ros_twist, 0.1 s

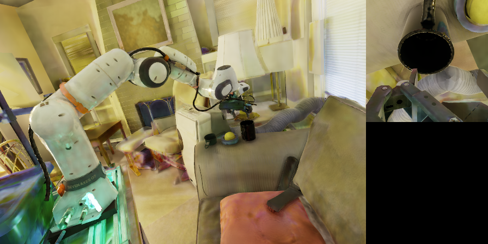R 821 213 381, 31 17 -94, -53 85 -2, 81. Camera 190 -641 801, 28 90 -33, 90 -37 -24

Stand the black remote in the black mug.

twist: {linear: {x: -0.042, y: -0.126, z: -0.006}, angular: {x: 0.05, y: -0.02, z: -0.13}}
gripper: {position: 0.080}
